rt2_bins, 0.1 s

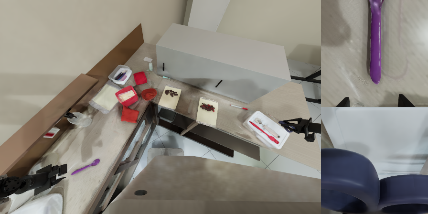R 332 -782 131, 45 38 -81, -62 78 1, 33. L 33 617 126, 2 -6 -100, -90 -44 0, 40. Base. Camera 161 63 741, 43 1 -90, 1 -100 -1

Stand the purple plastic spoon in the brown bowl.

0 128 128 128 128 128 128 255 125 130 128 128 129 130 141 128 128 128
